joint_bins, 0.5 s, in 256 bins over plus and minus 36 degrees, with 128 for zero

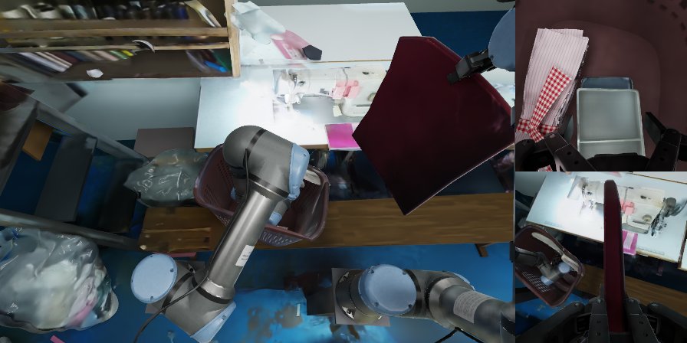R joints -91 -71 -83 -97 102 -21, 389 -378 577, 33 19 -92, 38 -92 -6, 16. L joints -119 -155 -113 -11 113 -121, 390 40 -258, 7 41 -91, 100 -2 6, 87. Camera -83 22 978, 48 3 -87, 5 -100 0

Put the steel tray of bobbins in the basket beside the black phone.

128 128 128 128 128 128 1 128 143 120 121 128 128 255
